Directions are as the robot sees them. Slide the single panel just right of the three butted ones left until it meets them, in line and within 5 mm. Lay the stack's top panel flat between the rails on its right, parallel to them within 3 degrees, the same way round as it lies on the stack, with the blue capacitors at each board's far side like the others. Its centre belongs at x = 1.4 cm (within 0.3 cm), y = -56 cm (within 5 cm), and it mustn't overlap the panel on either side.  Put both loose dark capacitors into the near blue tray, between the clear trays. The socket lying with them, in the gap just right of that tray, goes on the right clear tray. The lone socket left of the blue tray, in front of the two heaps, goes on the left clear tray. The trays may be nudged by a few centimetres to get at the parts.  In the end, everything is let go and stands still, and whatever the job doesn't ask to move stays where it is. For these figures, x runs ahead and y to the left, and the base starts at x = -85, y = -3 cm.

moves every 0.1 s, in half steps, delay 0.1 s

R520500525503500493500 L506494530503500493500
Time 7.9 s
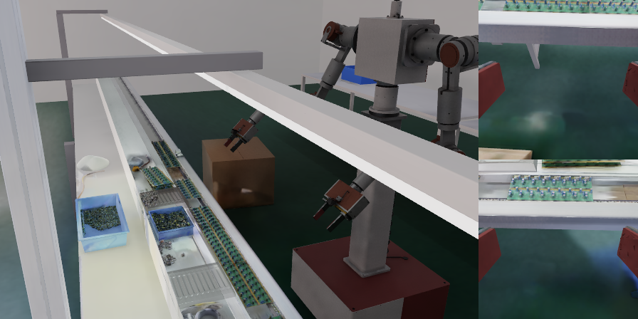C520 R485678784433569472462501593084e609638842 L572688599430567473463498593084e703640645 E500547

R542502553507502483500 L507490559506502485500
R565502581510502474500 L516486592509504476500
R580500596514502469500 L523484610511502468500
R587500607516502465500 L525482622512502464500
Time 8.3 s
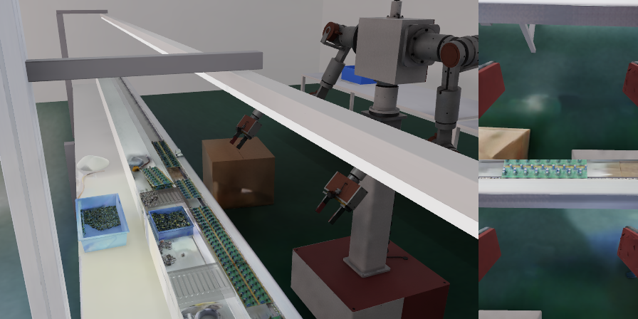C520 R495677795443579476463502593084e610638847 L577686613441578478463499593084e700641651 E500547

R587500605516502465500 L524482624514502465500e438496525
R587498607515502467500 L524484625514502465500e435494513
R587498607515502467500 L527486622512504464500
R584498602513502467500 L524482619511504466500
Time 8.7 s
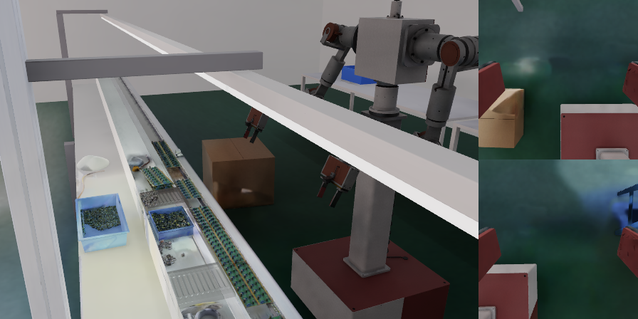C520 R514677817464592485465501594084e610636859 L583683640464593487465500594084e687640658 E500547

R580496598513502467500 L522482614512502468500e431484518
R559498575511500477500 L515486583509502478500e449488488
R540498550508500486500 L508490550504504484500
R520500525503500493500 L503496525503500493500
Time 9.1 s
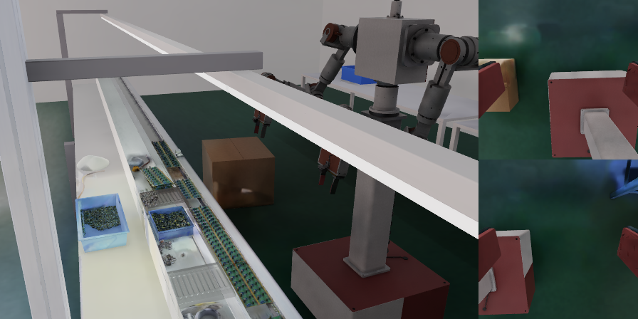C520 R528676835483598493467501594084e610633868 L588680660484599495467499594084e675637662 E500547

R507502509 L497498507e494498489
Le498500484
hold
hold
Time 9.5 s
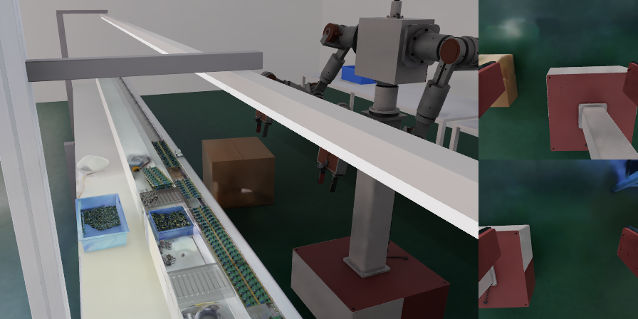C520 R530676837485599494467501594084e610633870 L588679663486599496467499594084e673637662 E500547

hold
B505501501
B510501501
B515502500
B518502500
B520503500
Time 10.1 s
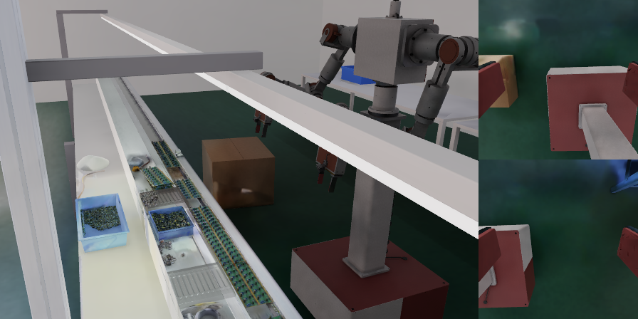C520 R528676836485599494467501594084e609633869 L586679662486599496467499594084e671637661 E500547

B520503500
B520503500
B521503500
B521503500
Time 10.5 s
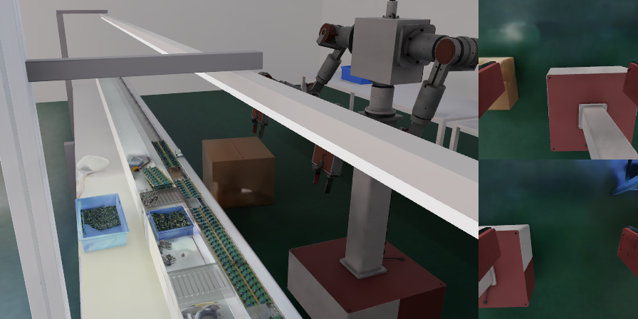C520 R524676834485599494467501594084e604633867 L582679660486599496467499594084e667637659 E500547

B521503500
B520503500
B520503500
B520504500
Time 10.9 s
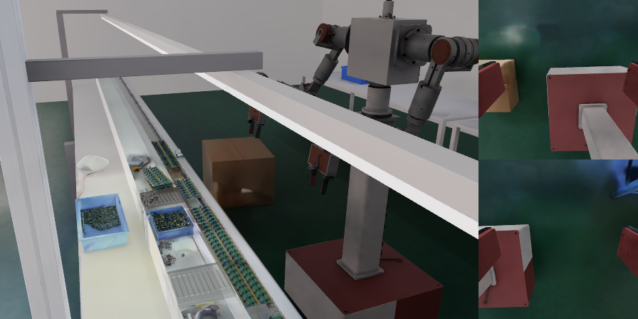C520 R519676832485599494467501594084e600633864 L577679657486599496467499594084e662637656 E500547

B520504500
B521504500
B521503500
B521503500
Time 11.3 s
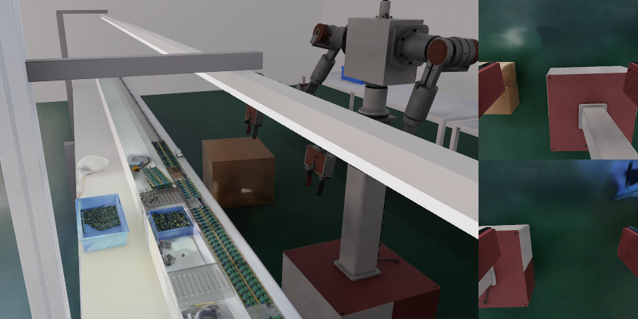C520 R515676829485599494467501594084e596633862 L573679655486599496467499594084e658637654 E500547

B520503500
B520503500
B520503500
B520503500
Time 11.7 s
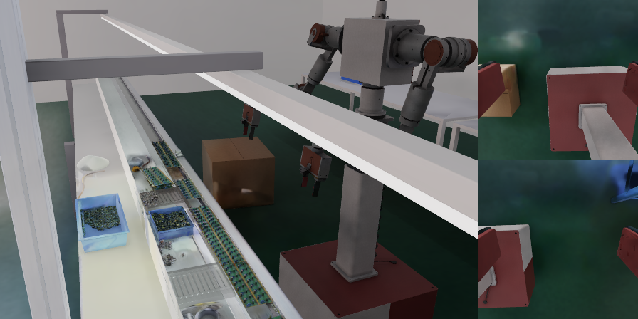C520 R510676827485599494467501594084e591633860 L568679652486599496467499594084e654637652 E500547

B521503500
B521503500
B521503500
B520504500
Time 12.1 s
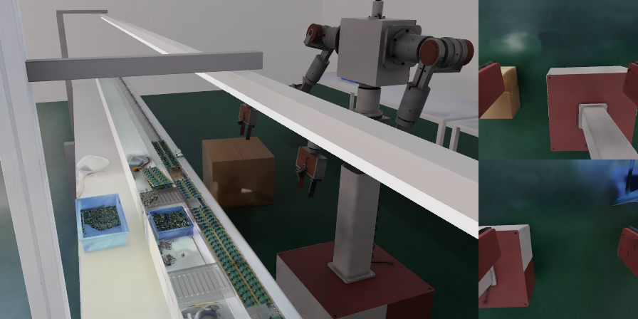C520 R506676825485599494467501594084e587633857 L564679650486599496467499594084e649637649 E500547

B520504500
B520504500
B520503500
B521503500
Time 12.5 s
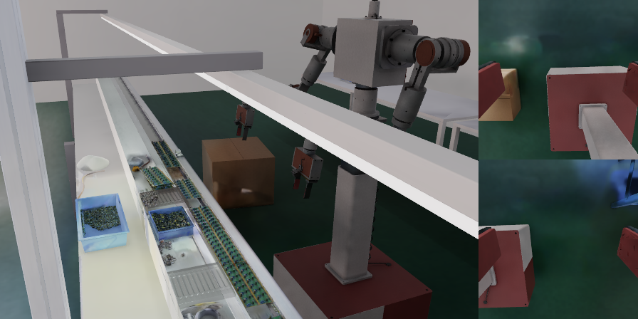C520 R501676822485599494467501594084e582633855 L559679648486599496467499594084e645637647 E500547

B521503500
B521503500
B520503500
B520503500
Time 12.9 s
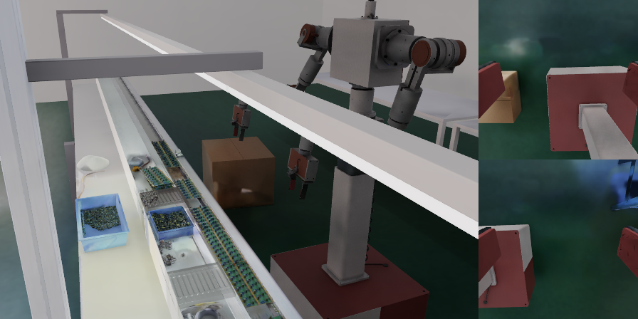C520 R497676820485599494467501594084e578633853 L555679645486599496467499594084e640637645 E500547

B520503500
B520503500
B521503500
B521504500
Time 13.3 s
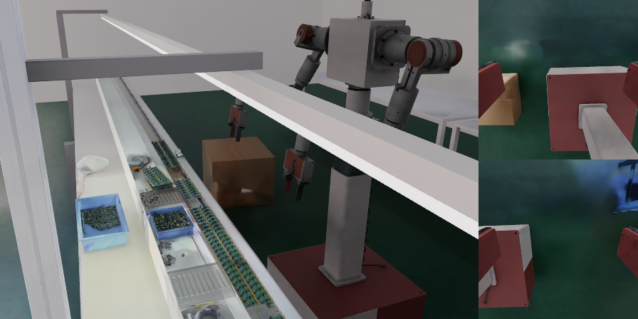C520 R492676818485599494467501594084e573633850 L550679643486599496467499594084e636637642 E500547

B521504500
B520504500
B520503500
B520503500
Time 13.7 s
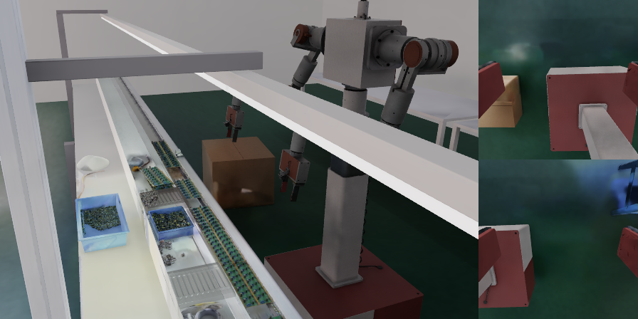C520 R488676815485599494467501594084e569633848 L546679641486599496467499594084e631637640 E500547

B520503500
B521503501
B521503500
B521503500
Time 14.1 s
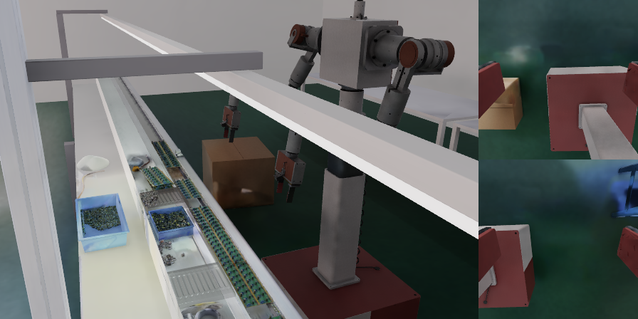C520 R484676813485599494467501594084e564633846 L542679638486599496467499594084e627637638 E500547

B520503500
B520503500
B520503500
B520503500
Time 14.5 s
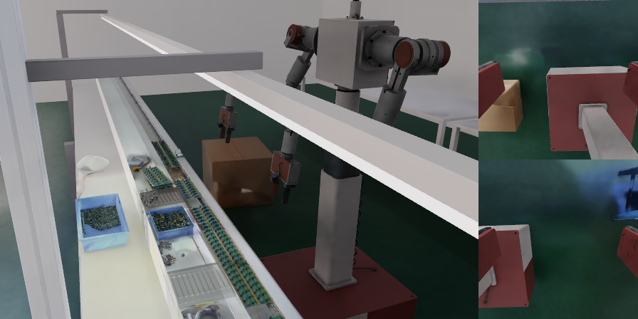C520 R479676811485599494467501594084e560633843 L537679636486599496467499594084e622637635 E500547

B520504500
B521504500
B521504500
B521503500
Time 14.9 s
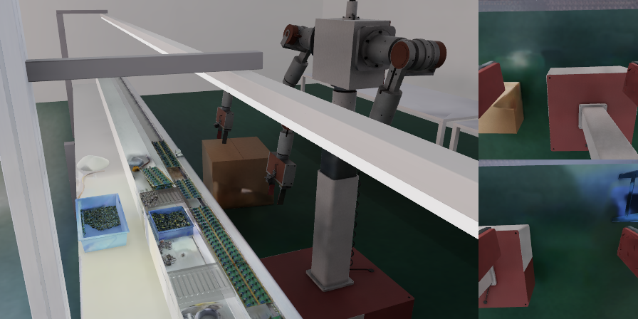C520 R475676808485599494467501594084e556633841 L533679634486599496467499594084e618637633 E500547

B521503500
B520503500
B520503500
B520503500
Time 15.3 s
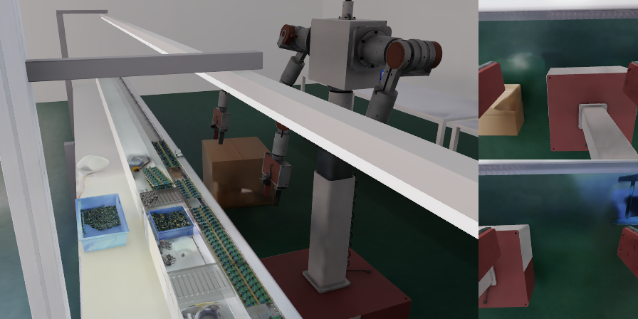C520 R470676806485599494467501594084e551633838 L528679631486599496467499594084e613637630 E500547

B520503500
B520503500
B520503500
B520503500
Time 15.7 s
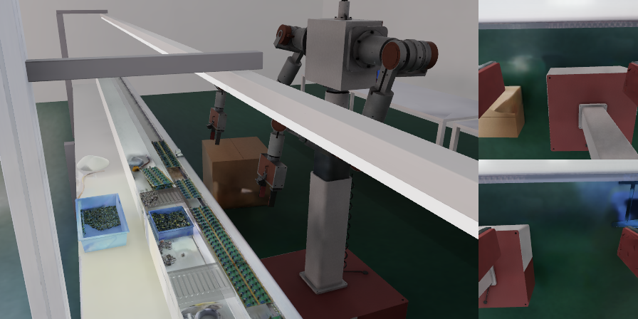C520 R466676804485599494467501594084e547633836 L524679629486599496467499594084e609637628 E500547

B521503500
B521504500
B521504500
B521504500
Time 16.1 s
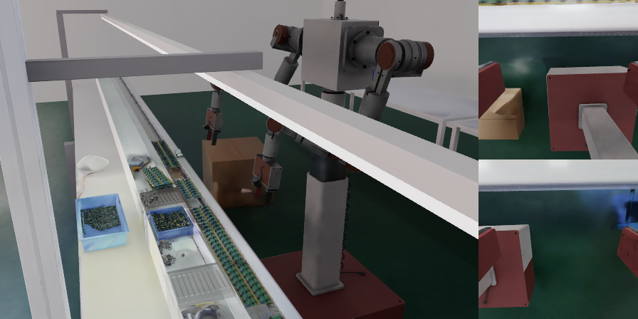C520 R461676801485599494467501594084e542633834 L519679627486599496467499594084e605637626 E500547

B520503500
B520503500
B520503500
B520503501
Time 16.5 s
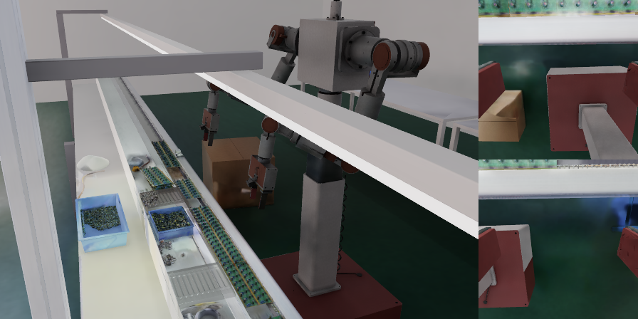C520 R457676799485599494467501594084e538633831 L515679624486599496467499594084e600637623 E500547

B520503500
B521503500
B521503500
B521503500
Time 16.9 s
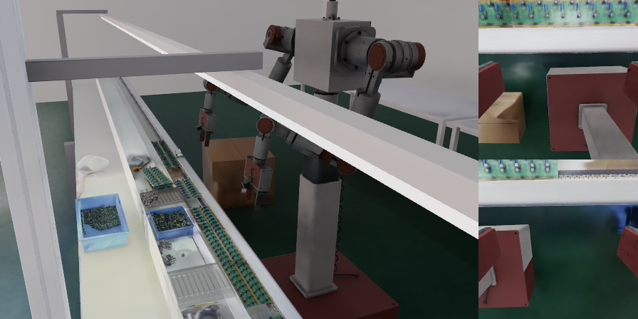C520 R452676797485599494467501594084e533633829 L510679622486599496467499594084e596637621 E500547

B521503500
B520504500
B520504500
B520504500
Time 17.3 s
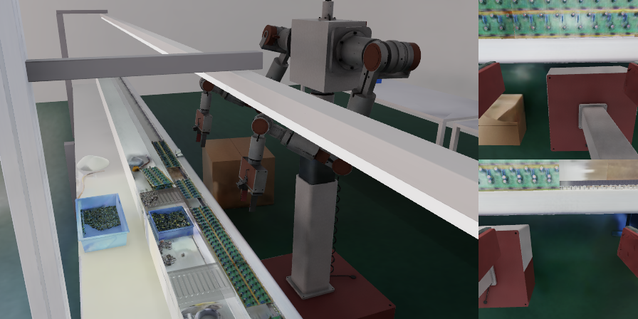C520 R448676794485599494467501594084e529633827 L506679620486599496467499594084e591637619 E500547

B520503500
B520503500
B520503500
B520503500
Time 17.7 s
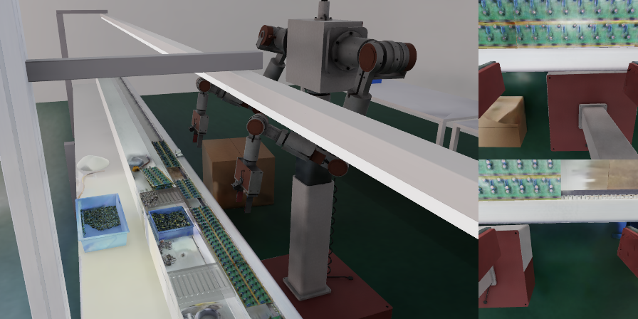C520 R444676792485599494467501594084e524633824 L502679617486599496467499594084e587637616 E500547

B521503500
B521503500
B521503500
B521503500
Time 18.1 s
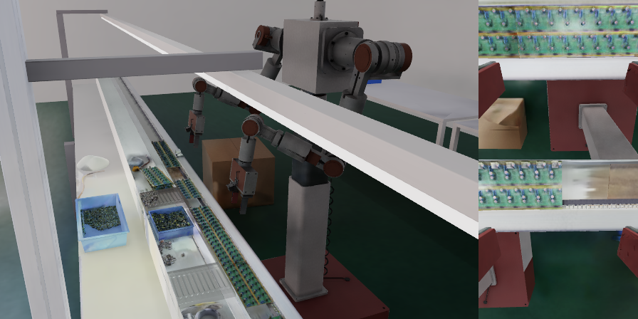C520 R439676789485599494467501594084e520633822 L497679615486599496467499594084e582637614 E500547

B520503500
B520503500
B520504500
B520504500
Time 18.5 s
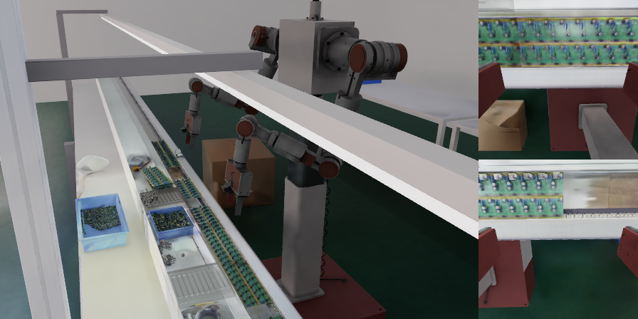C520 R435676787485599494467501594084e515633820 L493679613486599496467499594084e578637612 E500547

B520504500
B521503500
B521503500
B521503500
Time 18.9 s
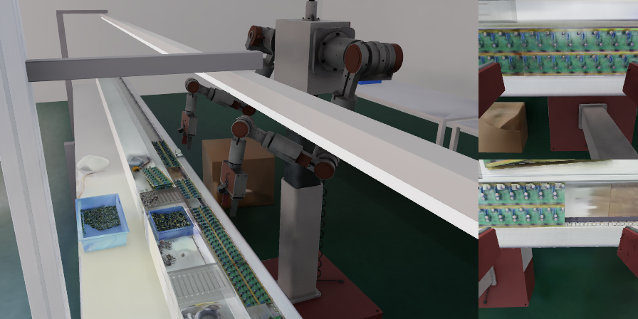C520 R430676785485599494467501594084e511633817 L488679610486599496467499594084e574637609 E500547

B521503500
B520503500
B520503500
B520503500
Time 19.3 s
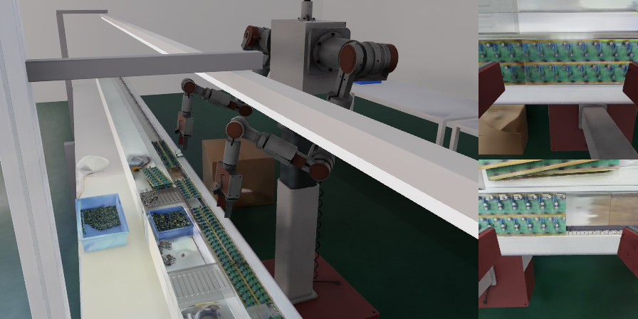C520 R426676782485599494467501594084e506633815 L484679608486599496467499594084e569637607 E500547

B520503500
B520503500
B520503500
B520504500
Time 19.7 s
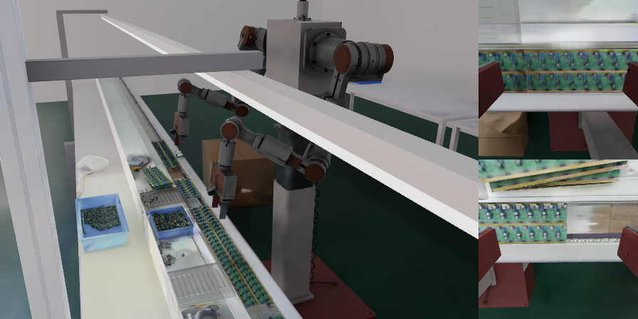C520 R421676780485599494467501594084e502633813 L479679605486599496467499594084e565637605 E500547

B521504500
B521504500
B521503500
B521503500
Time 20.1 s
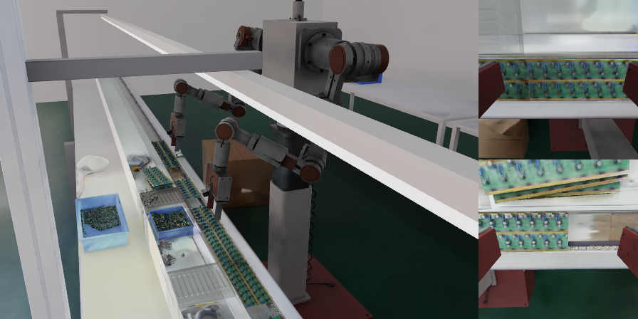C520 R417676778485599494467501594084e498633810 L475679603486599496467499594084e560637602 E500547

B520503500
B520503500
B520503500
B520503500
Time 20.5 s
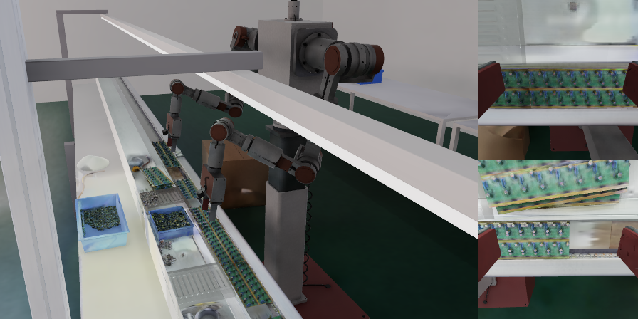C520 R412676775485599494467501594084e493633808 L470679601486599496467499594084e556637600 E500547

B520503500
B520503500
B521503500
B521504500
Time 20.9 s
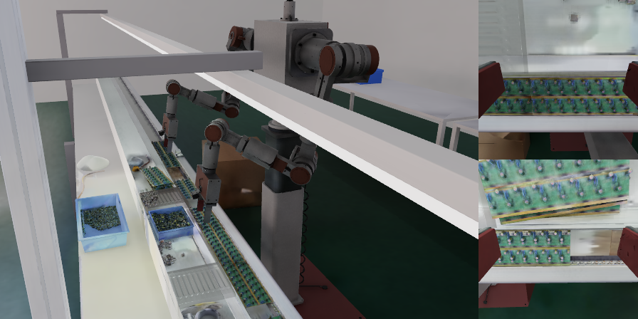C520 R408676773485599494467501594084e489633806 L466679598486599496467499594084e551637598 E500547

B521504500
B521504500
B520503500
B520503500
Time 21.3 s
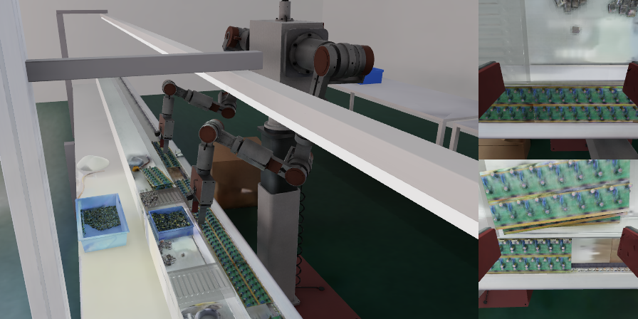C520 R403676771485599494467501594084e484633803 L461679596486599496467499594084e547637595 E500547

B520503500
B520503500
B516503500
B511502500
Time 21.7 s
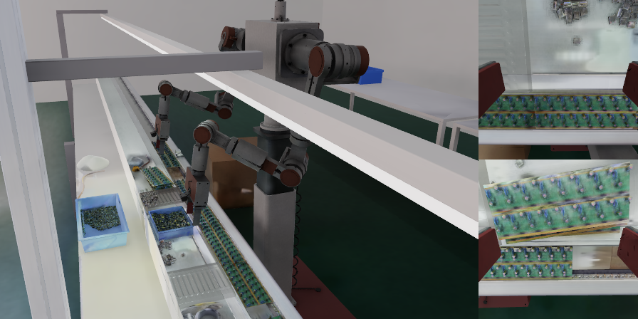C520 R399676768485599494467501594084e480633801 L457679594486599496467499594084e543637593 E500547

B506501500
hold
hold
hold
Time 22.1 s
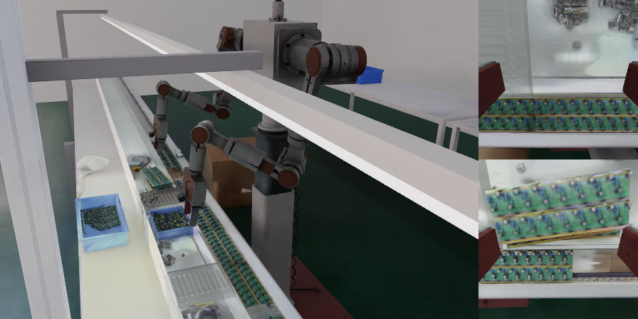C520 R397676768485599494467501594084e479633800 L455679593486599496467499594084e541637592 E500547

R509508505501516498500
R518516514500532496500
R529526524498548495500
R534530535498562495500
R539534537496566494490
